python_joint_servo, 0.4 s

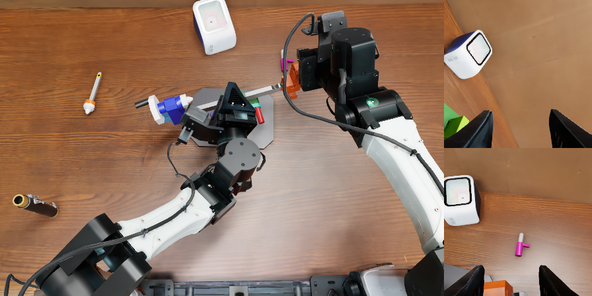R joints 13 90 73 -20 2 1, 463 -145 239, 80 14 -58, 18 -98 1, 42. L joints -47 94 44 41 -50 -77, 381 24 223, 99 5 -10, 11 -34 94, 43. Camera 49 44 896, 31 -1 -95, -2 -100 0
right.servo_j([0.227, 1.578, 1.277, -0.347, 0.042, 0.020])
right.gripper.move(0.042)
left.servo_j([-0.820, 1.638, 0.774, 0.719, -0.872, -1.341])
left.gripper.move(0.043)

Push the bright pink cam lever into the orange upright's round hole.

right.servo_j([0.180, 1.909, 1.802, -0.797, 0.099, 0.126])
left.servo_j([-0.861, 1.801, 0.822, 0.904, -1.205, -1.514])
left.gripper.move(0.042)
